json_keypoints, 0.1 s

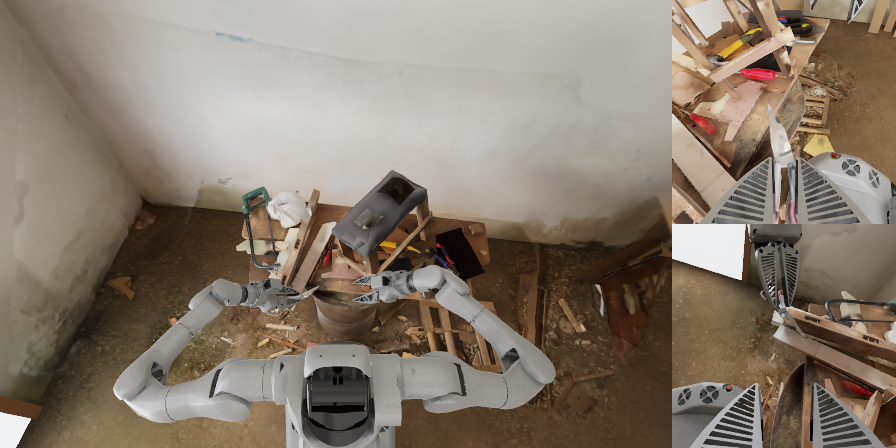R 383 -70 227, 18 69 -70, 97 0 25, 49. L 392 155 159, 25 -65 -71, -95 -29 -6, 21. Camera -187 -7 1531, 55 1 -83, -1 -100 -1
{"right": {"points": [361.4, -153.3, 310.6, 349.9, -70.3, 218.1, 416.3, -70.3, 235.3]}, "left": {"points": [361.8, 233.1, 245.3, 372.1, 148.6, 158.2, 411.2, 160.6, 160.8]}}

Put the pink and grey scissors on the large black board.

{"right": {"points": [361.2, -153.2, 310.6, 349.2, -70.2, 217.9, 416.9, -70.2, 235.5]}, "left": {"points": [377.9, 169.9, 267.7, 385.1, 86.4, 180.5, 414.2, 89.0, 185.5]}}
